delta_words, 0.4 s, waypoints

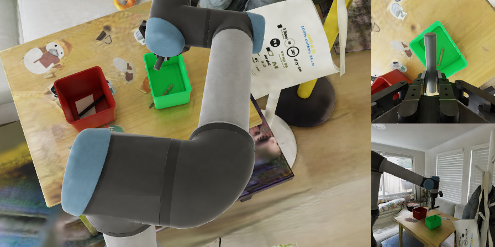R -55 1028 662, -14 99 -2, 92 12 -37, 15. Camera 1744, 0 91 42, 100 0 0

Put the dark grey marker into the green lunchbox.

R down 84 tipaway 0 close 15
